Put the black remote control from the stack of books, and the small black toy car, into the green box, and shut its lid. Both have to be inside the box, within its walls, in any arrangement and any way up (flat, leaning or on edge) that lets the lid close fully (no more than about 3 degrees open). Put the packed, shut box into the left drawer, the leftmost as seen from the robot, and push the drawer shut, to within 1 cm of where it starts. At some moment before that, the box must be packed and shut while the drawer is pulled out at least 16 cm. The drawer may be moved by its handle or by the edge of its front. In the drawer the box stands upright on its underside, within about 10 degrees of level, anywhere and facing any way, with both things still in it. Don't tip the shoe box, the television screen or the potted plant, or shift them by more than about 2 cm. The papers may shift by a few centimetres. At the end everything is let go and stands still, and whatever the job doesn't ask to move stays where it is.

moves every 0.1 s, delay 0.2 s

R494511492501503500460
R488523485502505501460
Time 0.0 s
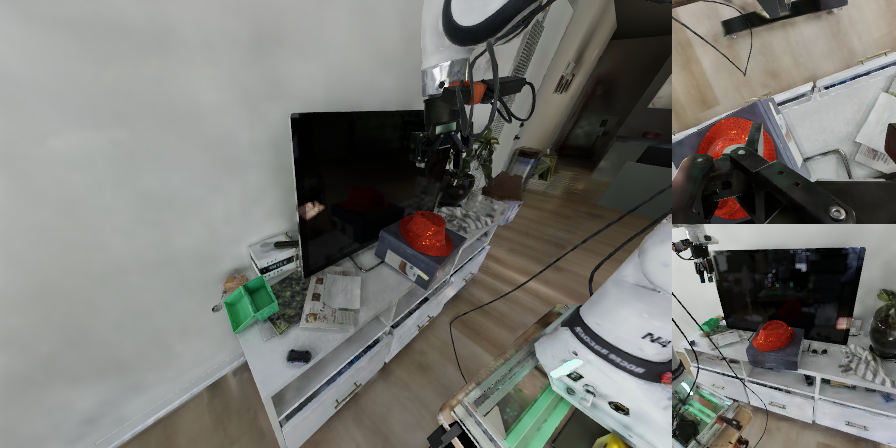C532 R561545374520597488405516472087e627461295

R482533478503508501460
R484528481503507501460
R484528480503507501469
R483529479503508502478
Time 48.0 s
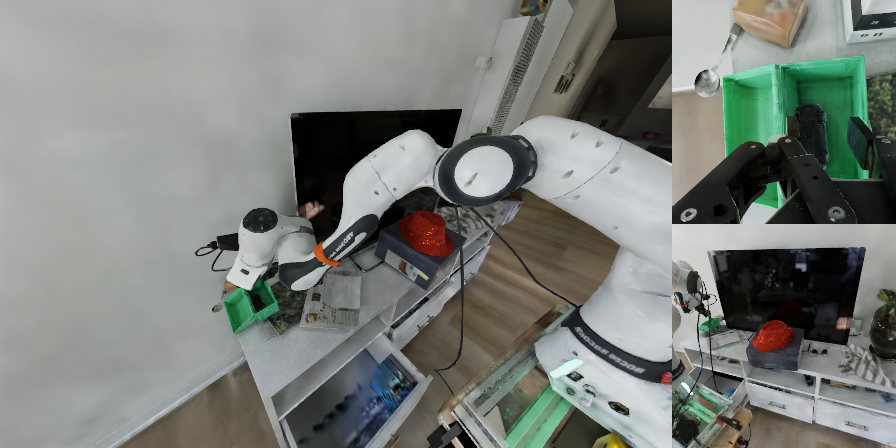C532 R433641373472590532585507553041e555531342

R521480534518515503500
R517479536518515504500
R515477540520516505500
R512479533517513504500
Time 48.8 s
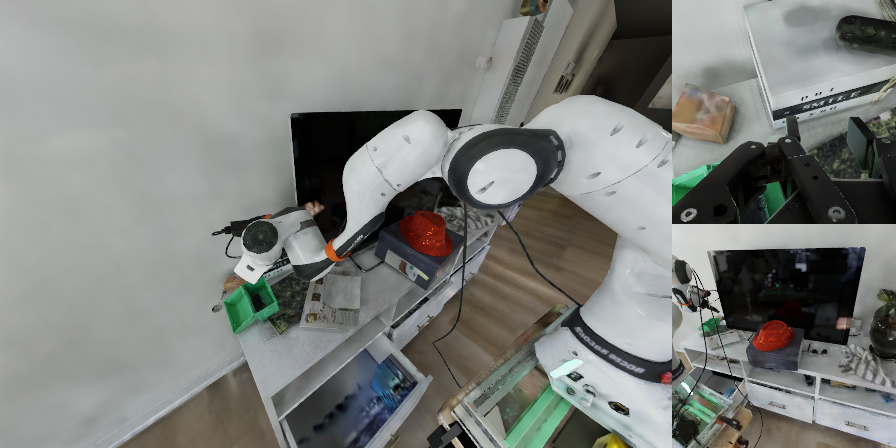C532 R441632394479574564594499533041e554524335

R495491533510506504500
R493495527509505504500
R493497523508505503500
R493497520507505503500
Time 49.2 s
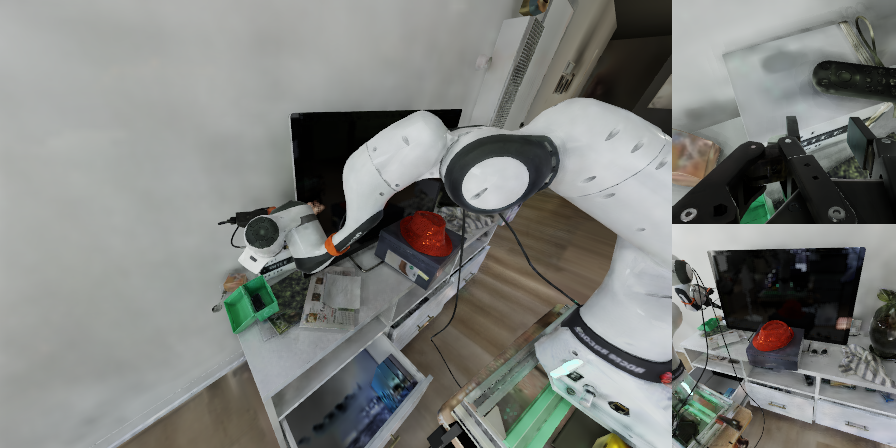C532 R441628404481569570596498528041e554526336

R493496518506504503500
R494495517506504503500
R495495518506504503500
R496495518506504503500
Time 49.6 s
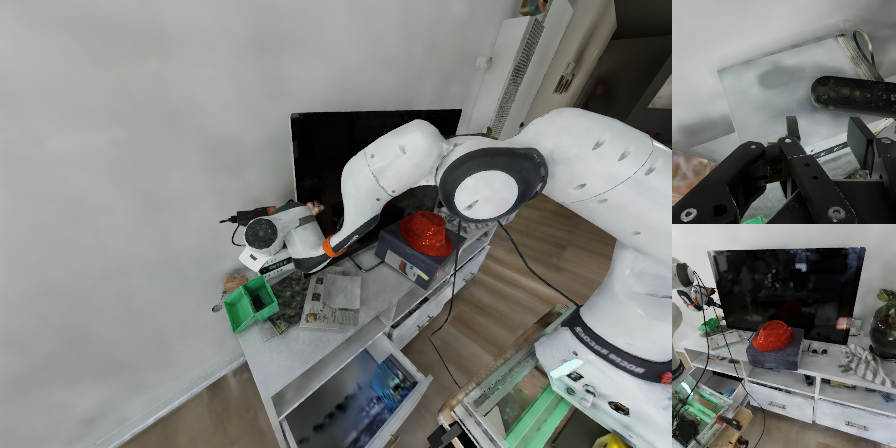C532 R441629408482567572596498526041e553530337

R496496516505504503500
R497496512504503502500
R497496510504503502500
R498496508504503502500
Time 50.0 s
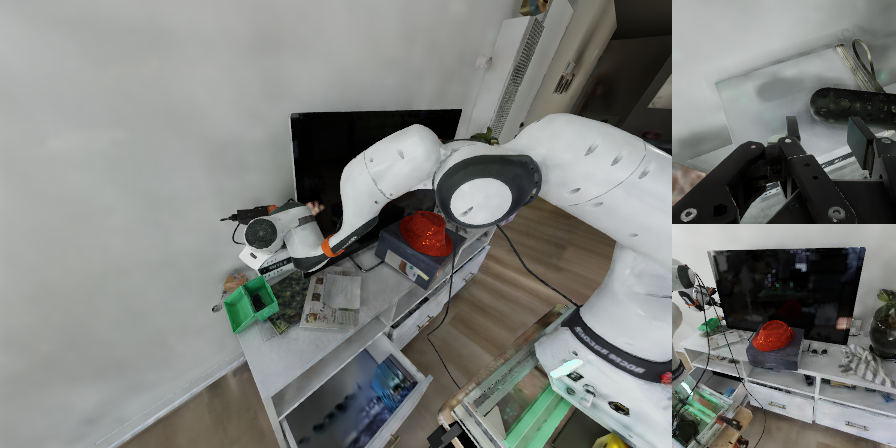C532 R440628411482566573597499525041e553532337

R498496507504503502500
R498496507504503502500
R498496506503502502500
R498497503503502502500
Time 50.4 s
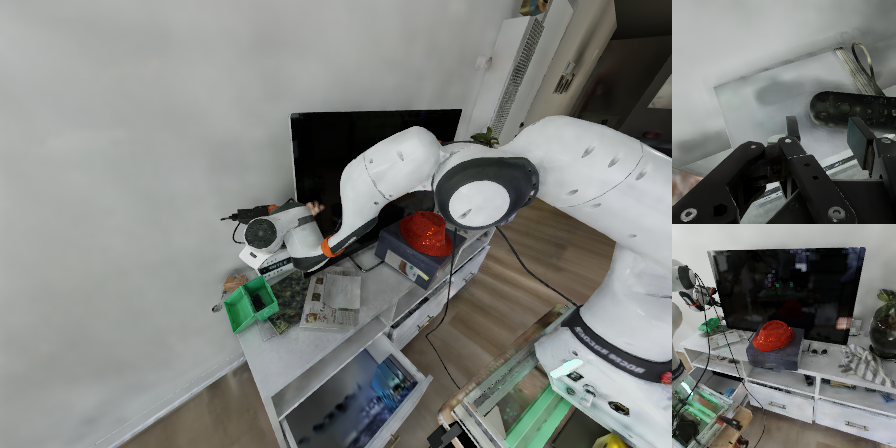C532 R440628412482565574597499525041e553533337

R499499501
hold
hold
hold
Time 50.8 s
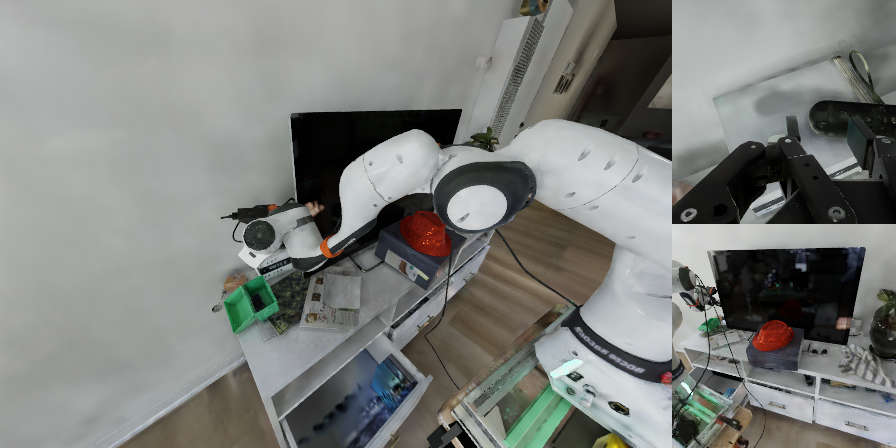C532 R439627413482563576597500523041e553534337

hold
hold
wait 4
R502501509497500499460
R504502518494501498460
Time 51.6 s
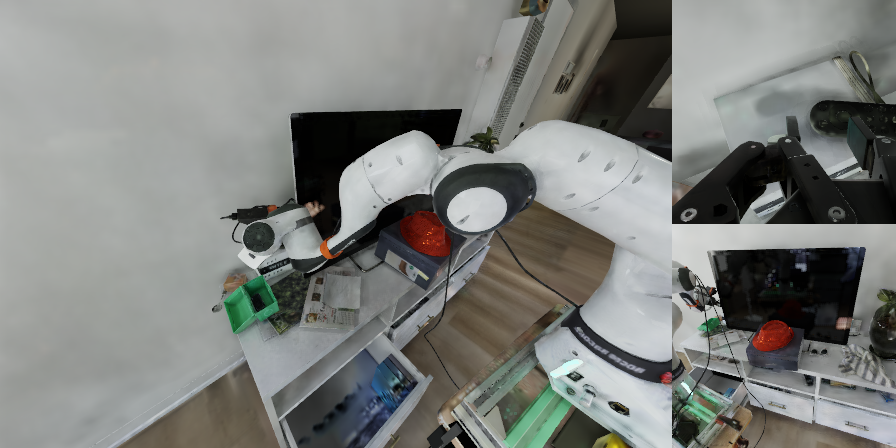C532 R439627413482562576597500522041e553534337

R508504525493502498463
R511507529492501498472
R515511527493500498480
R516513523494499498490
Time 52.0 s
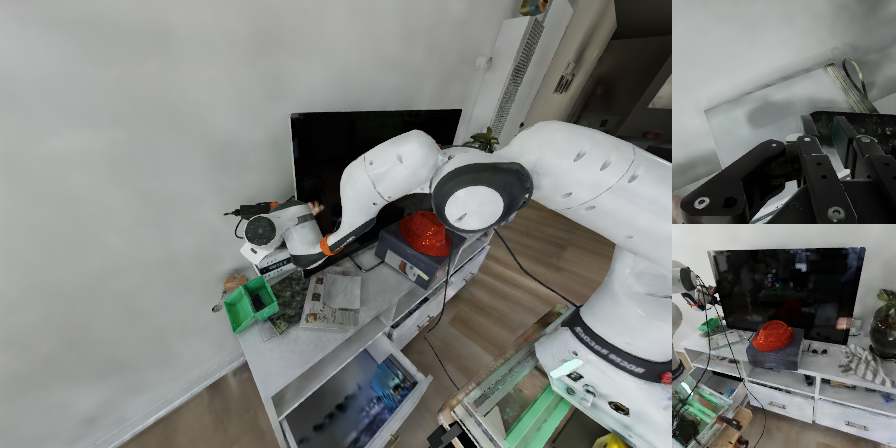C532 R441627418484563576598500520015e553535339

R512517514495498499500
R508520507495497499500
R504523501496496499500
R501523498496496499500
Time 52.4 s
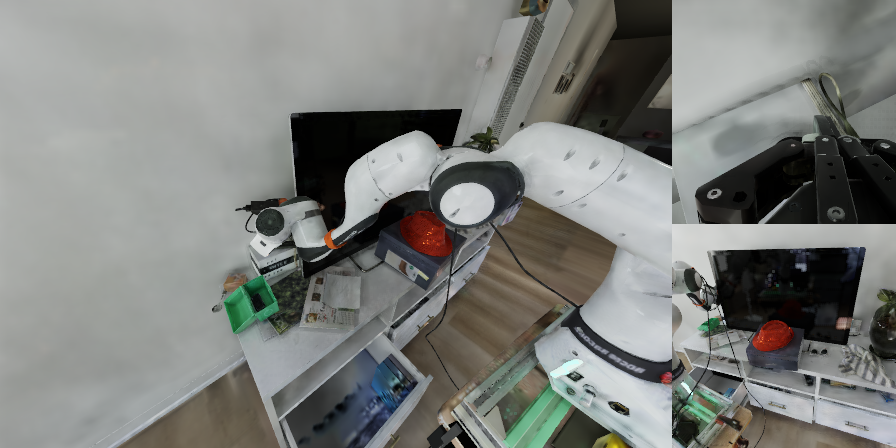C532 R446629426487565575598500518000e555536343

R499523498497497499500
R497522499497497500500
R495516501497497501500
R496513500497497501500
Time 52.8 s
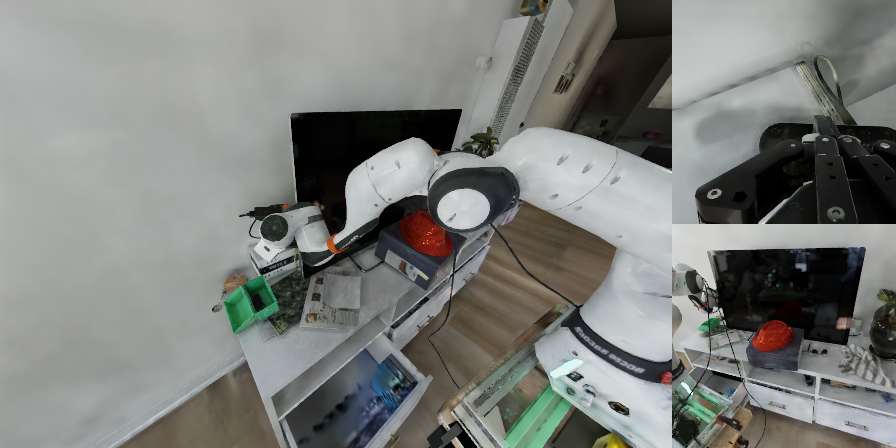C532 R448635426487566574598499518000e555538343

R497513499497497500500
R498513499497497500500
R492513497498495500500
R487513495499493500500
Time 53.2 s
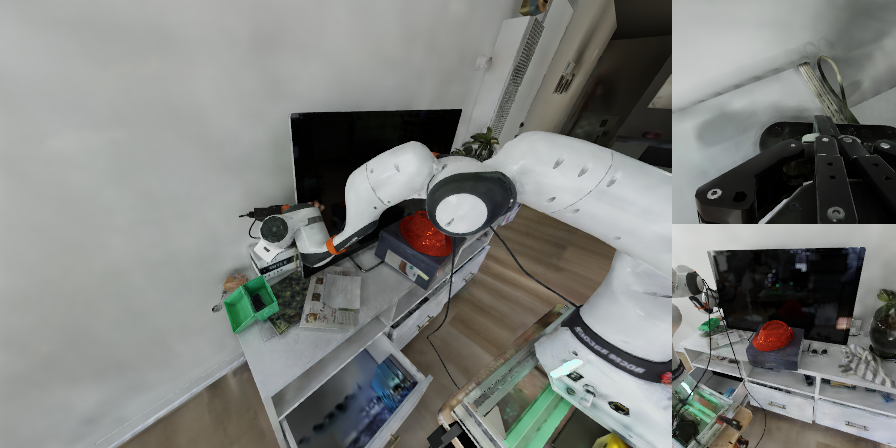C532 R447635426487566574598499519000e555540343

R482512493501490501500
R478512492502489501500
R477512492502488501500
R476512491502488501500
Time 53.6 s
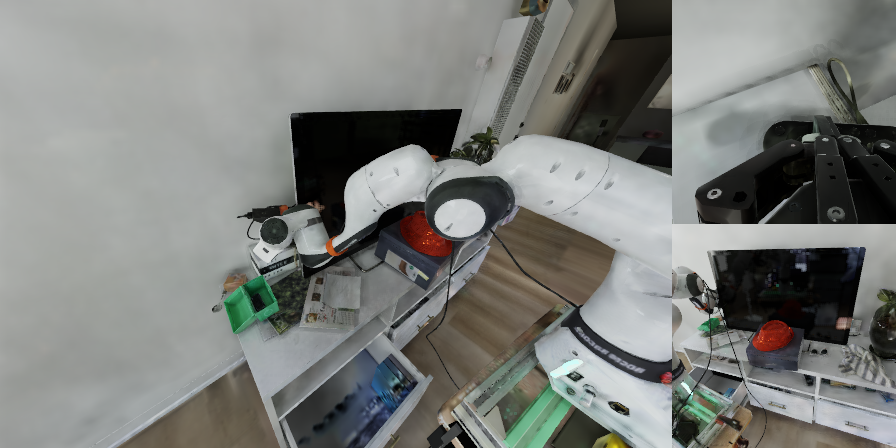C532 R445635426483564575598499522000e555542343

R476512492502488501500
R476512492502488501500
R477512492502488500500
R477512492503488500500
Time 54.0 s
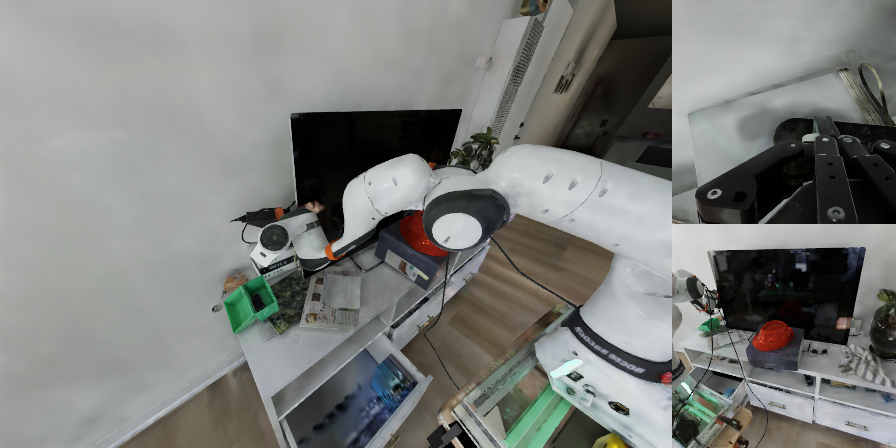C532 R439635424476561576595500530000e555547342

R483512494501490500500
R489512496500493500500
R494513497499494500500
R496512498498495499500
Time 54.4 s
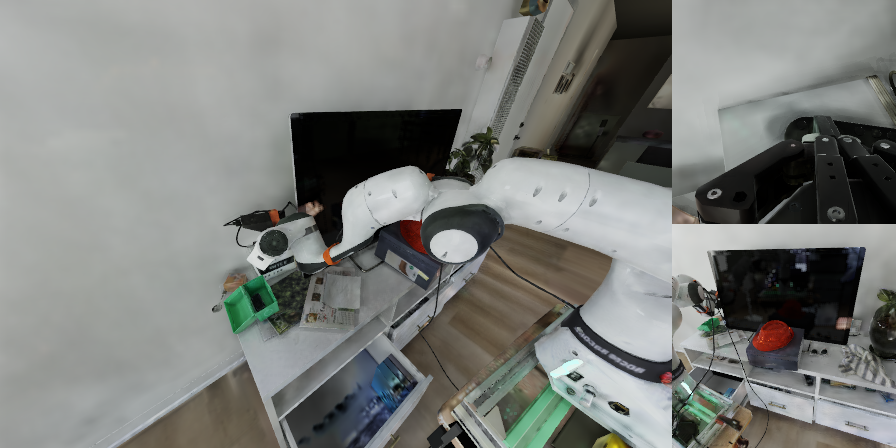C532 R433635423471558576593499536000e555553341

R500506498498496499500
R502499498498496499500
R506494496498498499500
R510488493497500499500
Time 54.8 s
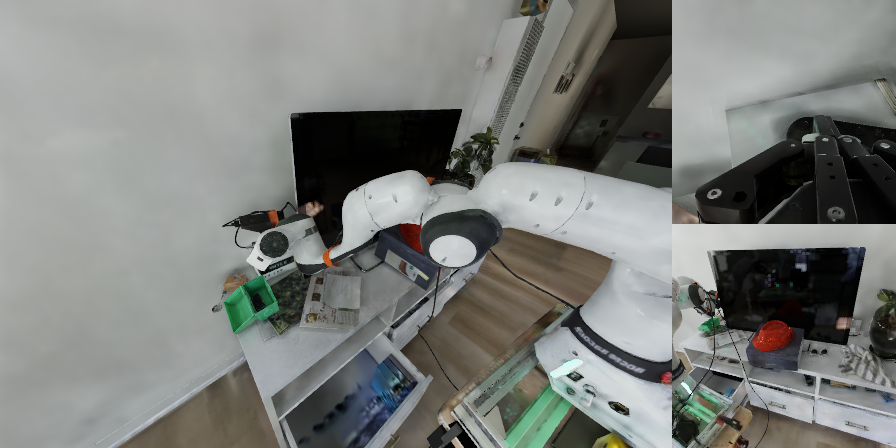C532 R432635422468557576592500539000e555554341

R512487491497503499500
R513486489497504499500
R513487489498504499500
R515489490498505499500
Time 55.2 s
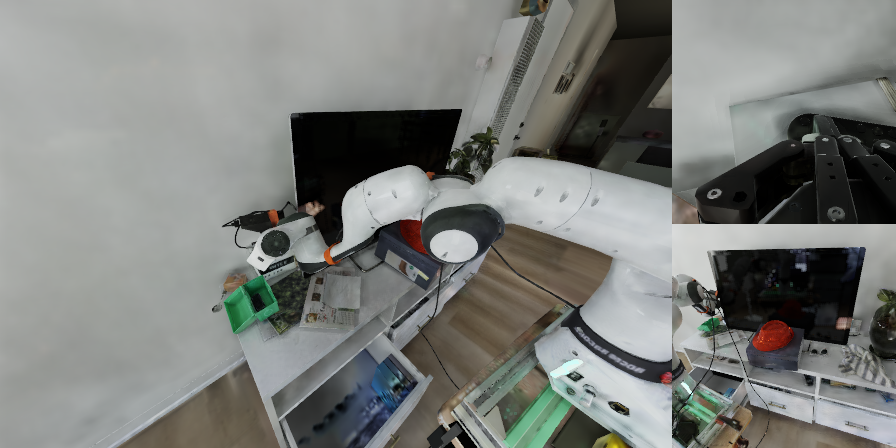C532 R432634421468557575592500540000e554551341

R516490492499506499500
R516490494499506498500
R515490496499505498500
R513491498499504499500
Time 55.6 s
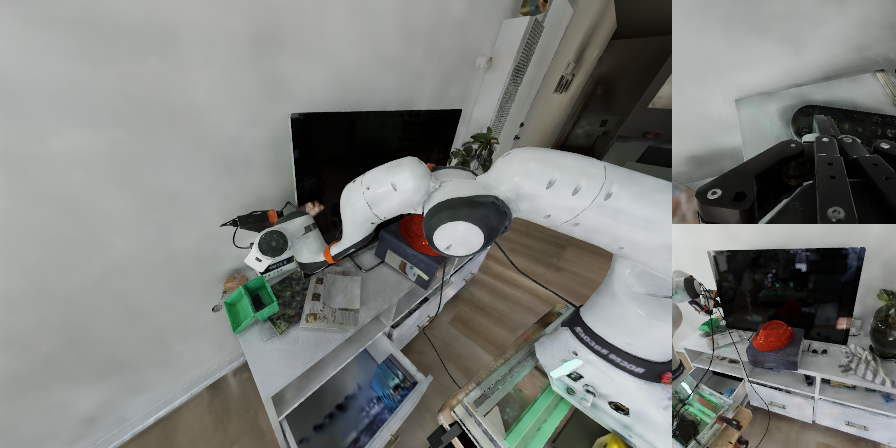C532 R433633418469558575593500538000e553546339

R512492500499503499500
R512492501499503499500
R511492501499503499500
R510492500
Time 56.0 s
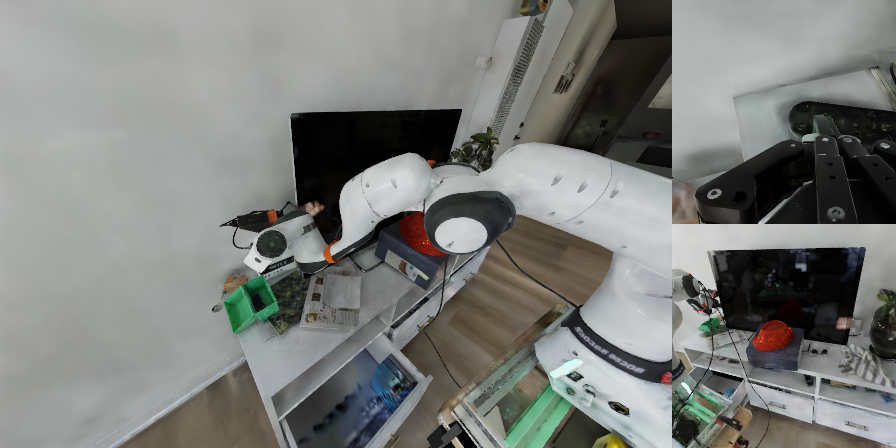C532 R434633417470559576593500536000e553544339

R510494500
R510499499
R510505498
R508508497
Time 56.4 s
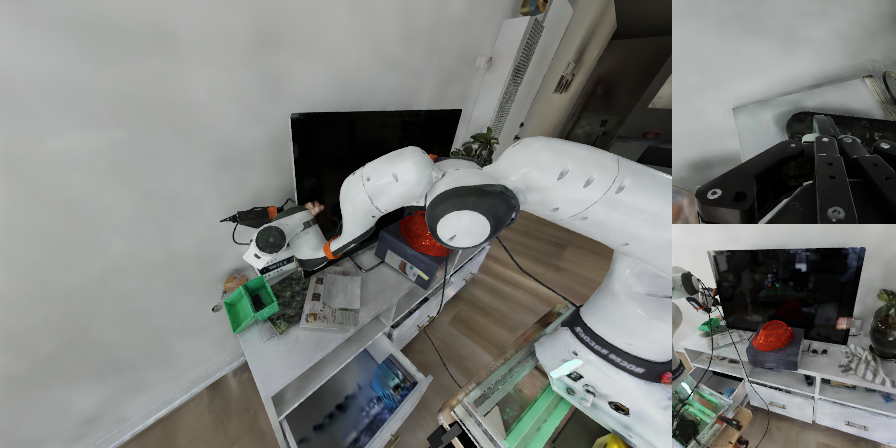C532 R434629418471558576594501535000e553541339

R505508498
R501505499
hold
R497499501
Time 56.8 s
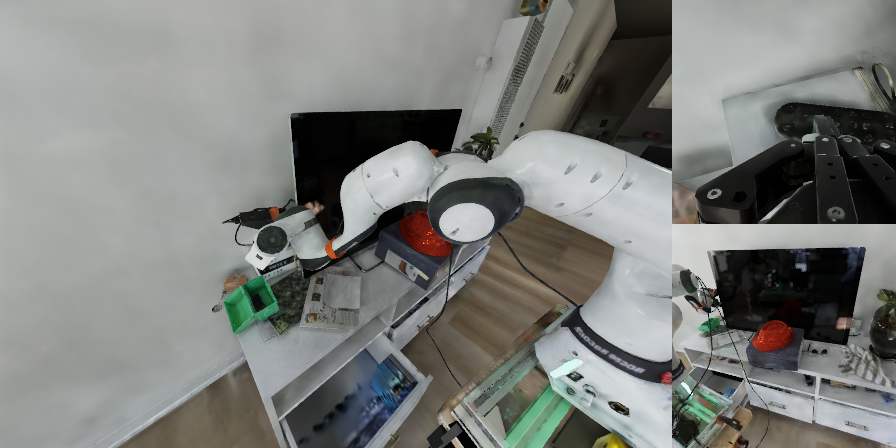C532 R437631417473560576594499534000e553539338

R497498502
R497498502
R497499501
R497499501
R497499501
R497500501
R498500501
R498501501
R499502500
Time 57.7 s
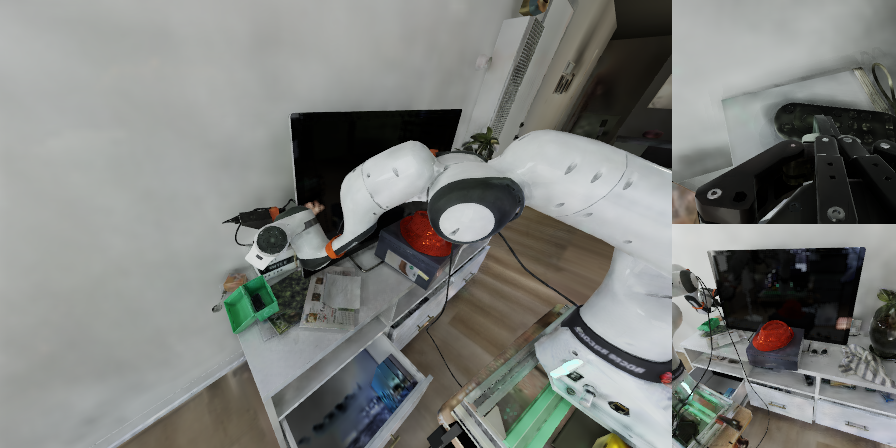C532 R437630417473560576594500534000e553538338

R499502500
R499503500
R506501510503501494500
R513499520506502487500
R518498527508503482500
R519499529508503481500
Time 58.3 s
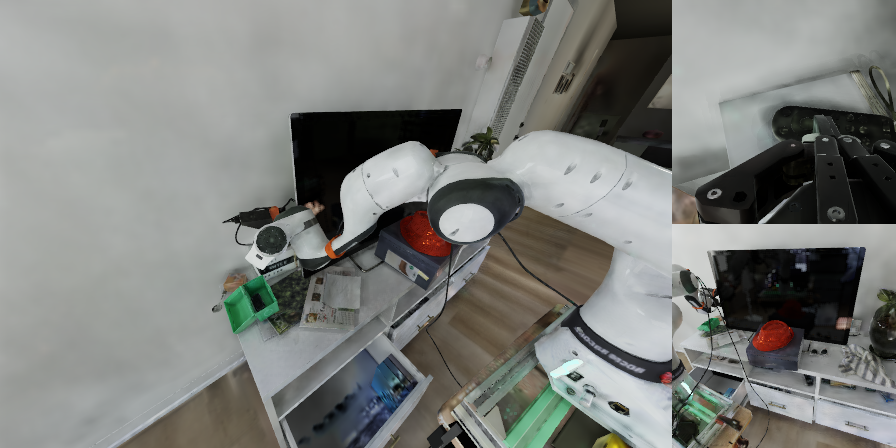C532 R438630419475558577594497533000e553539338

R519501528505503484500
R519503527503502487500
R520503528502502489500
R521503528501501489500
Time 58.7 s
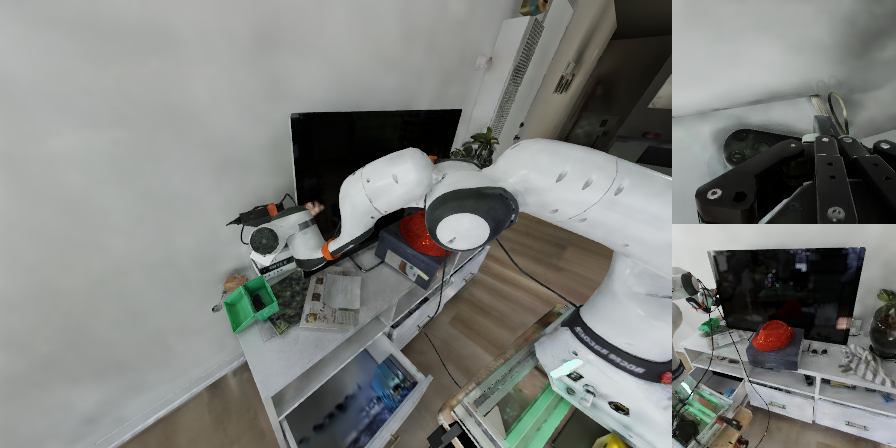C532 R443628427488554584594478528000e553543339

R521503527501501490500
R521504526501502490500
R516510518500501492500
R510516511499501494500
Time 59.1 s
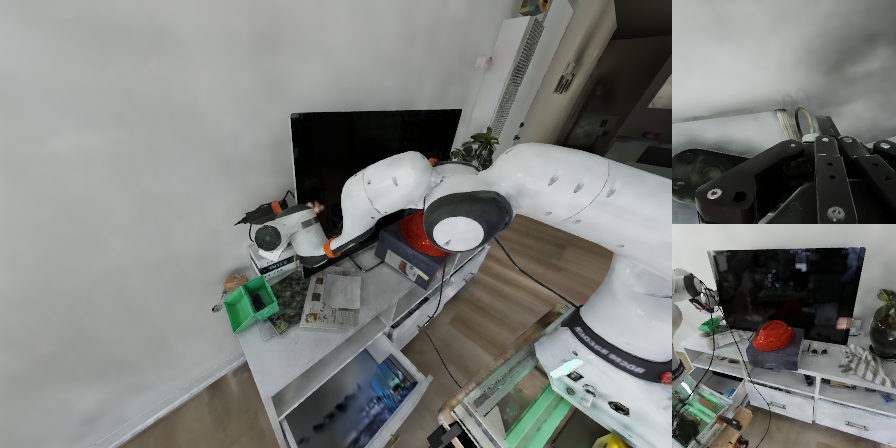C532 R449628435494551586592469525000e554545340

R505521505498500496500
R503524502498500497500
R502524502498500498500
R502524503498500498500
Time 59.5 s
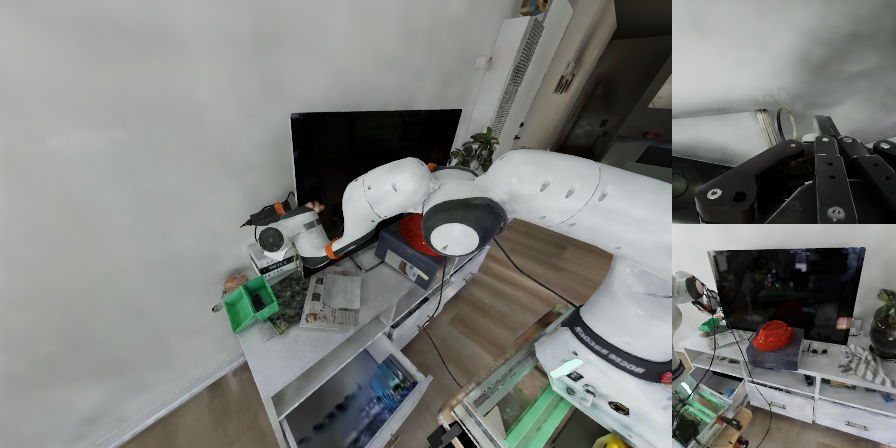C532 R452631438497549587590464524000e555549342

R501517503497500498500
R501511504497500498500
R501505504497501499500
R501502504
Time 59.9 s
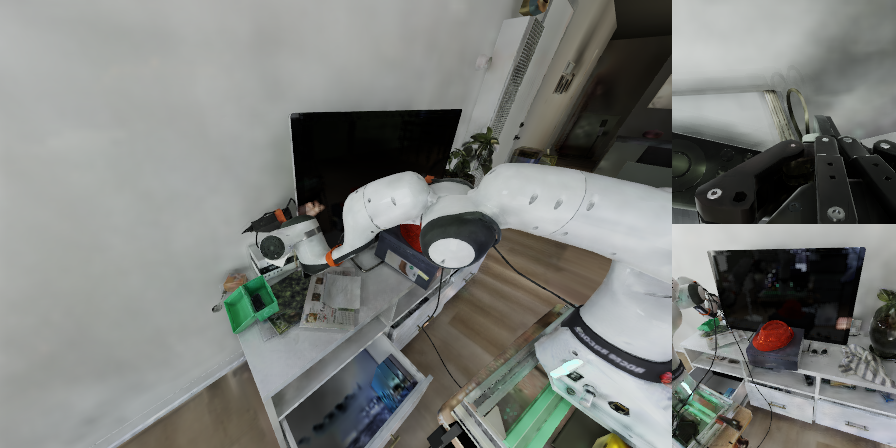C532 R453637438497549587590464524000e555555341

R498502498498499498500
R495503492499496498500
R493504486499494498500
R490504482500493499500
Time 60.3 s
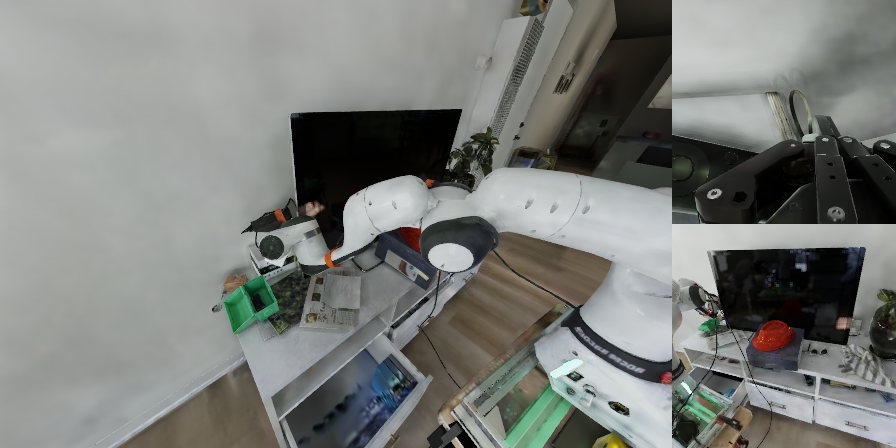C532 R452637438497549587590464524000e556557341

R489503480501492499500
R490502480501492499500
R492502480500492500500
R493502480500492500500
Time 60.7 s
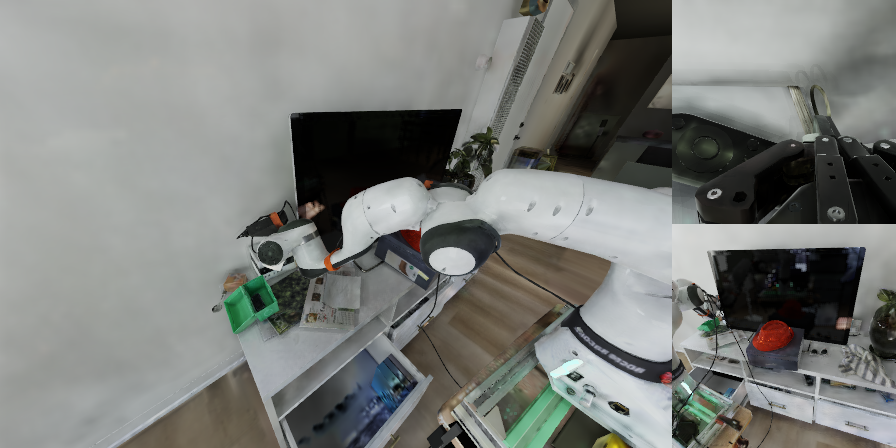C532 R448637434492548587588462529000e555557340

R494502479499493500500
R495502479499493500500
R495503478499493500500
R496503478499493500500
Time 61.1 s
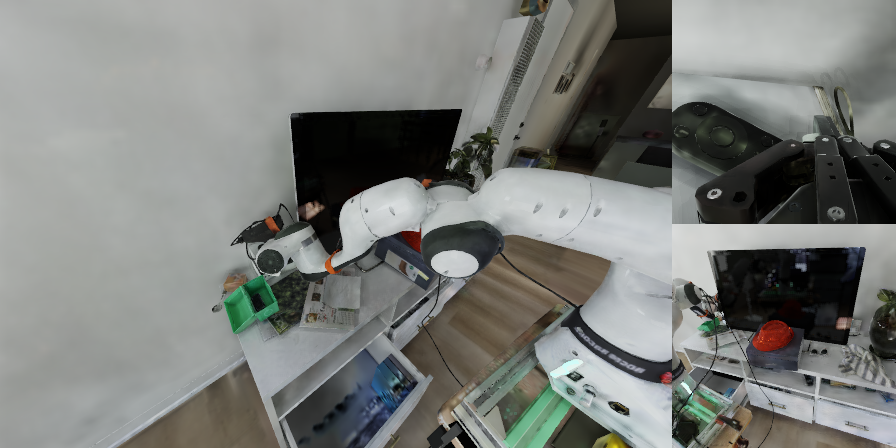C532 R444637429485545588586461534000e554555337

R500503484498495500500
R504504489497497500500
R507504494497498500500
R508504496497499500500
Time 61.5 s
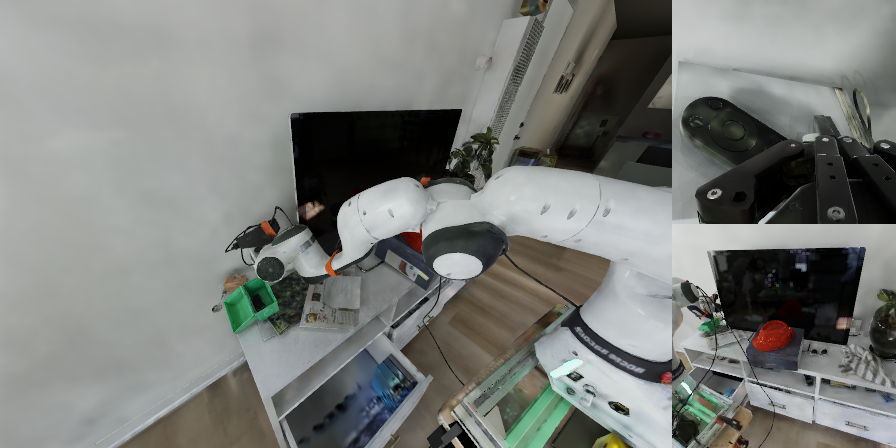C532 R440637424480544588584461538000e552553335

R509495497497499500500
R511486499
R512481500
R513481499497501498500
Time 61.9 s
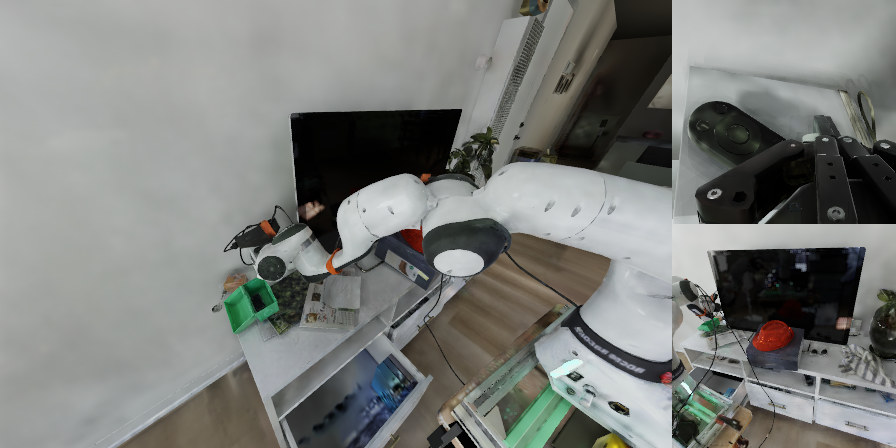C532 R439635423477544587584463540000e552550335

R509490492493500504540e501462503
R504499485488500509540
R501507480485500511540
R501511480485500511540
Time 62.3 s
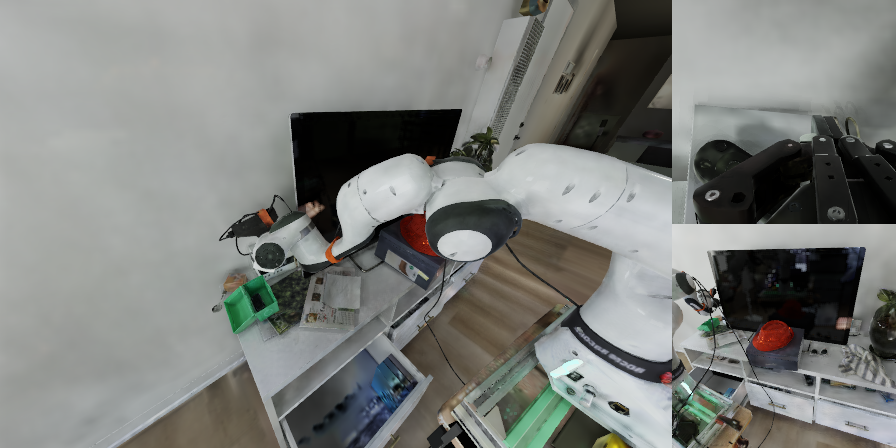C532 R437625422474544586585468542007e551542334

R502512482487500509540
R506514488490500505540
R507514490491501504540
R507514491492501503540
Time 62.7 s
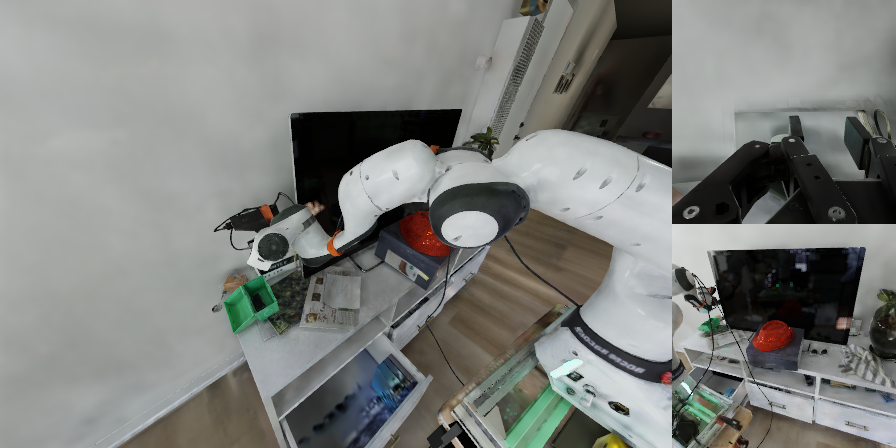C532 R433624417467550580587484546041e552537335

R506513491492501504534
R506513492492500503525
R506512492493500503517
R506512493493500503508
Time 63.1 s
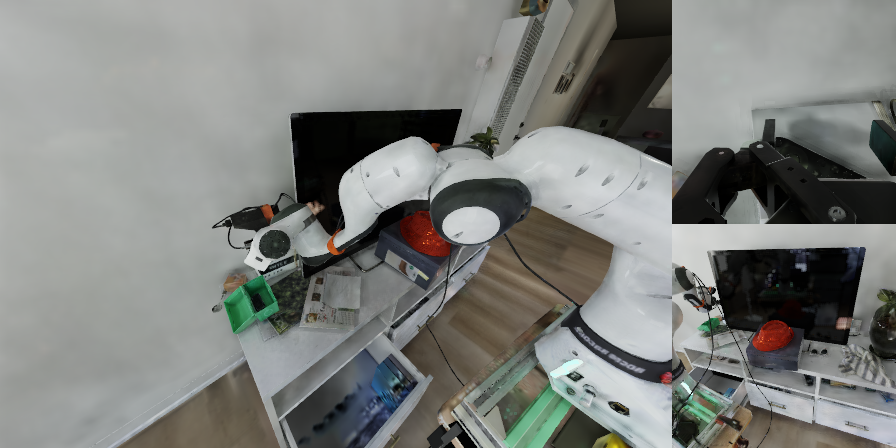C532 R431624414464552577588493547075e552536335

R507512495494500502500
R509513496495501500500
R511513498496501499500
R512513499497501498500
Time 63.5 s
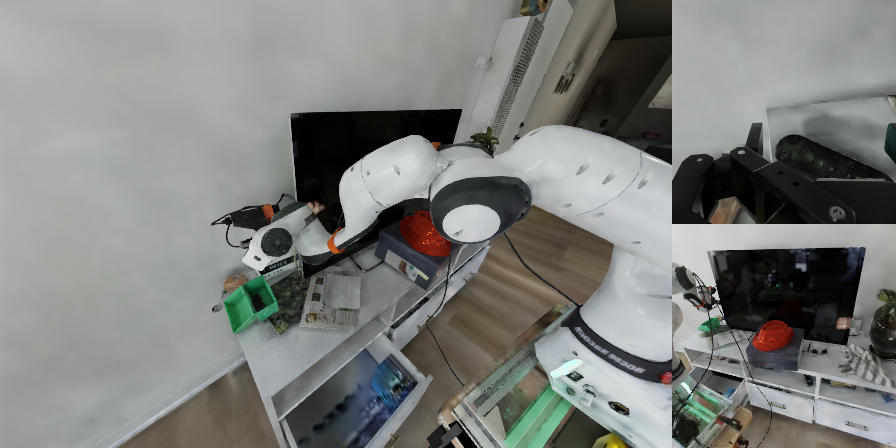C532 R429624412460553575588499547087e552536336

R512513499497501498500
R512513500497500498500
R510511500498500498500
R507507500
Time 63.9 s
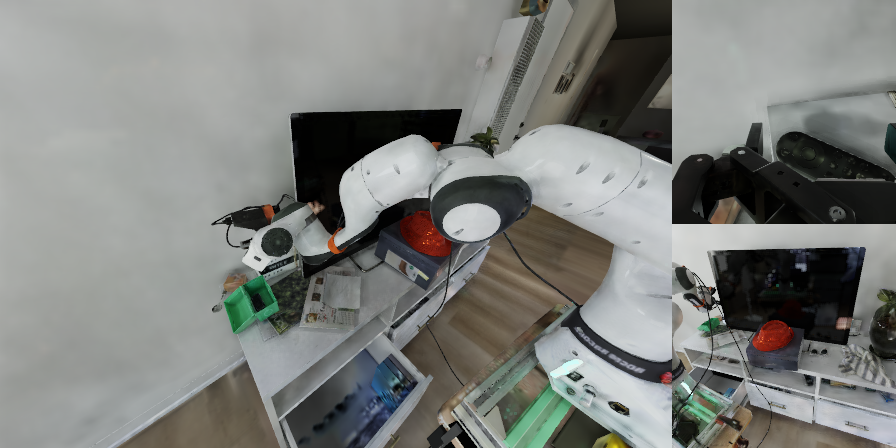C532 R430625412460554574588500547087e552535336

R504502500
hold
hold
hold
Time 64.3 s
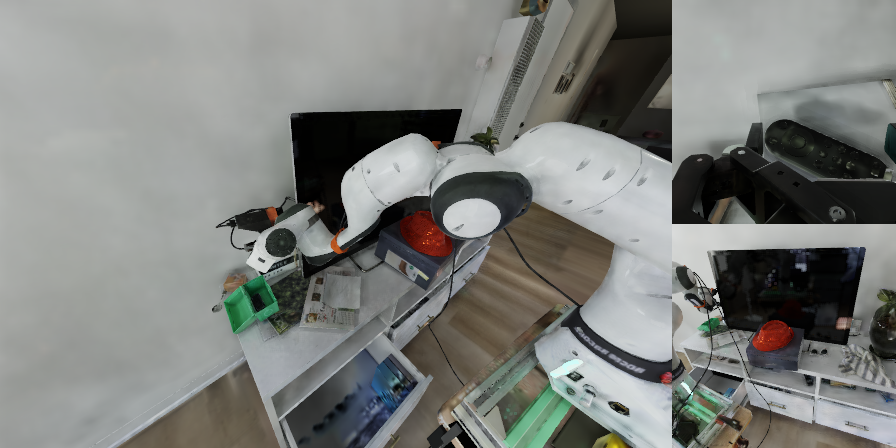C532 R432627412461556573588499547087e553535337

hold
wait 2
R498504504504493500500
R496507508507487499500
R496511513510482499500
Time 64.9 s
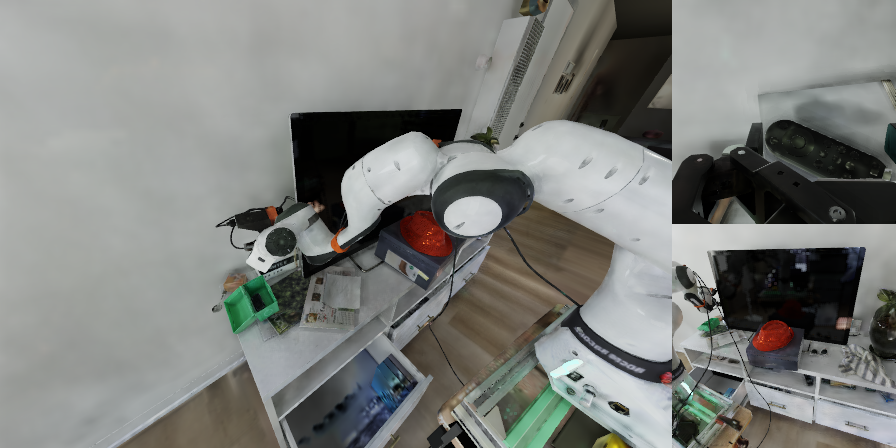C532 R432627412461556573588499548087e553534337

R496514516512479499500
R494516512510483500500
R490517506508488500500
R485517499505492501500
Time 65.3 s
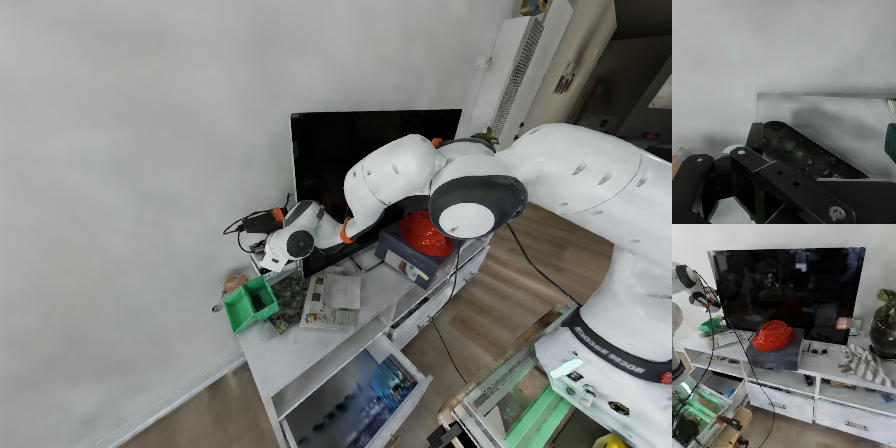C532 R434629416450551570578493562087e553535338

R482517495504495502500
R483517495503496503500
R484517497503497503500
R486516498503497503500
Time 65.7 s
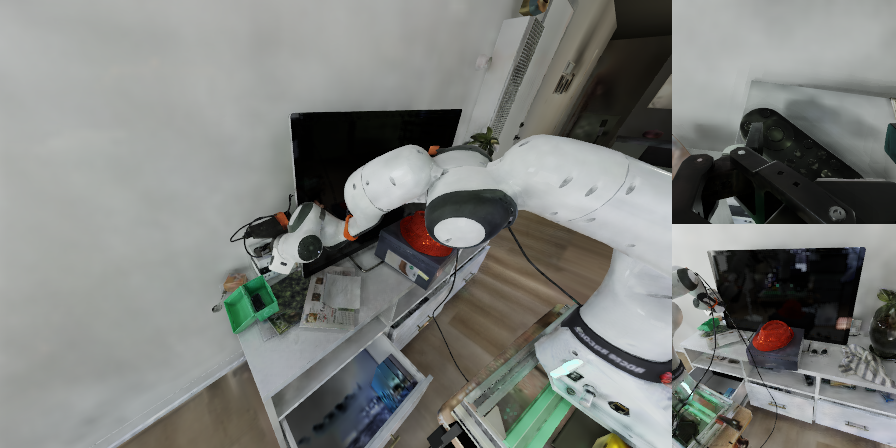C532 R434634417446550568574490566087e553540339

R487516500503497503500
R487511501503498503500
R488507502503498502500
R488503502503498502500
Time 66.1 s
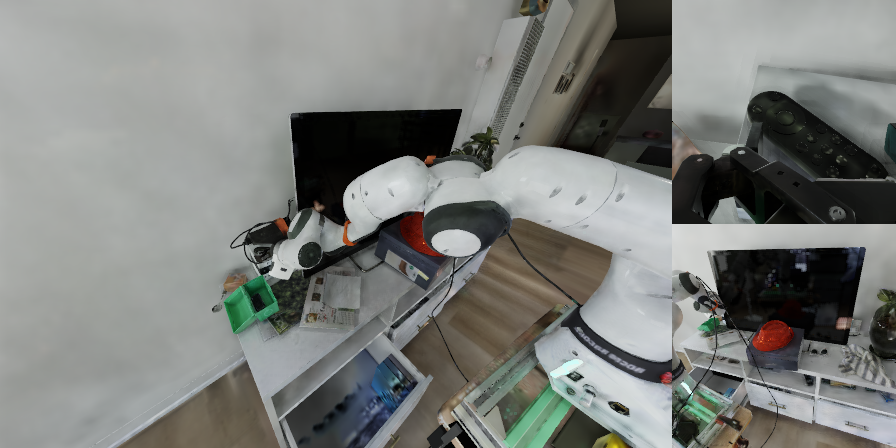C532 R433638416445550567574490567087e553544339

R489501502503499502500
R490501501502499502460
R490501501502499502460
R491501502502499502460
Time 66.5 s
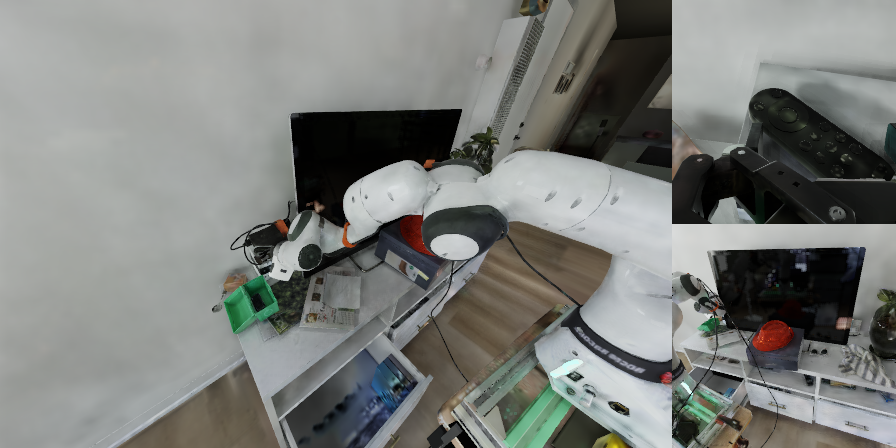C532 R433639416445549567573490567086e553546340

R493502502502499501460
R494503501502499501460
R496504500501499500460
R498504499501500500460
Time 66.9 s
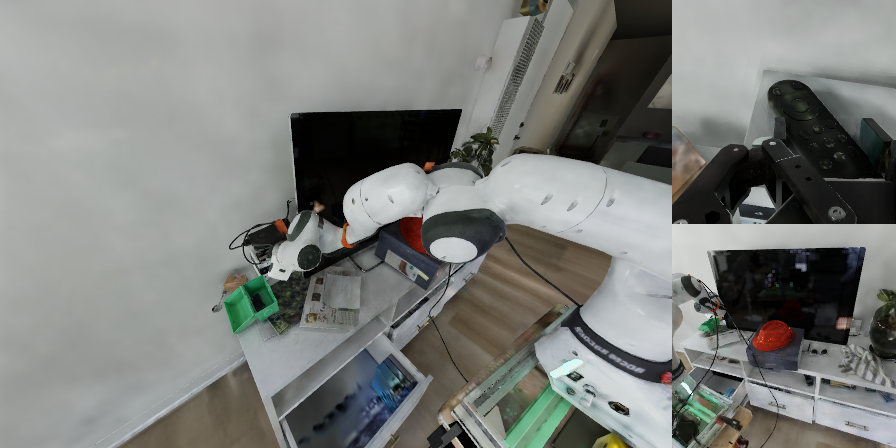C532 R431638417444548568573491568053e554548340

R500505500500500499460
R501505499500500499461
R502505499499500499461
R502505498
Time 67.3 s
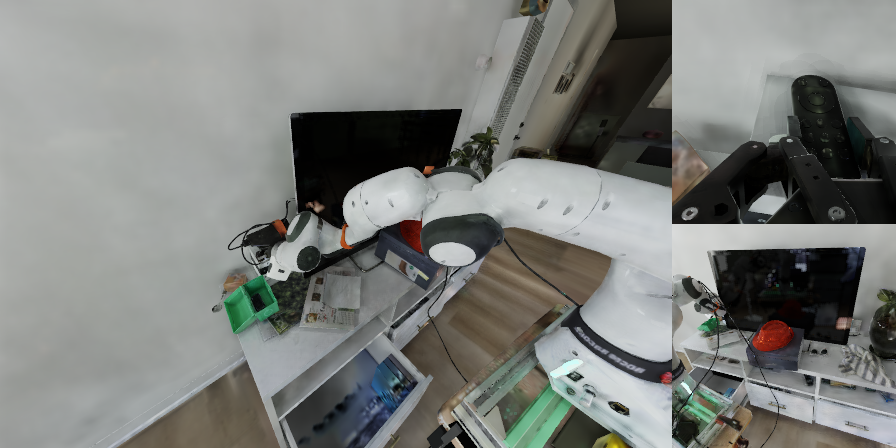C532 R430638417443546568573490568039e554550340

R502505498
R502505498
R502505498
R500492495
R499480493
R497467490
R495455487
R496457488
R499464490
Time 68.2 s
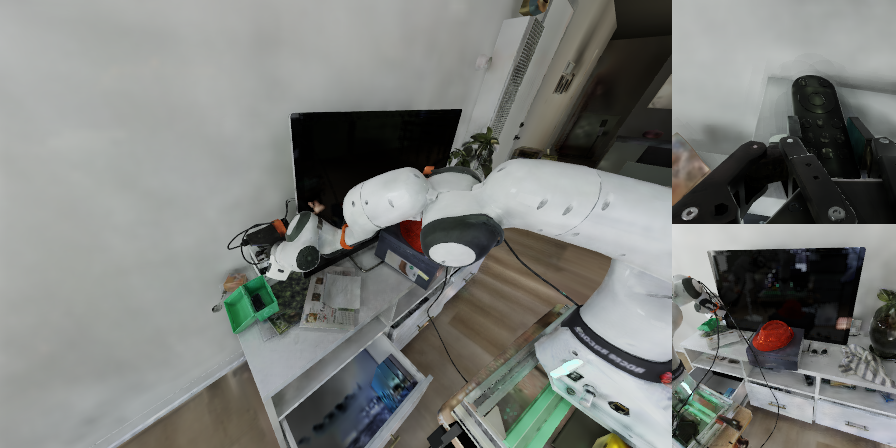C532 R429637416443546568573491568039e554550340

R503474492
R505482494
R505484494
R503484494
